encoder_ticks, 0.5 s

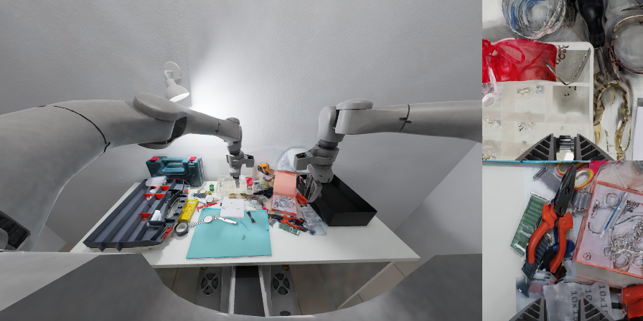R joints 18 -68 -106 -124 11 -57 78, 189 -269 155, 0 0 -100, 100 -4 0, 26. L joints -11 8 118 -59 -44 42 -50, 378 43 58, 14 -5 -99, -99 -5 -14, 15. Base. Camera -238 24 585, 86 0 -50, 0 -100 0
2253,1270,840,633,2172,1402,2940,26,1928,2144,3393,1378,1545,2531,1477,15,0,0,2048

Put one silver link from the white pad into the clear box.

2253,1270,840,633,2172,1402,2940,26,1946,2133,3395,1405,1548,2518,1477,11,0,0,2048
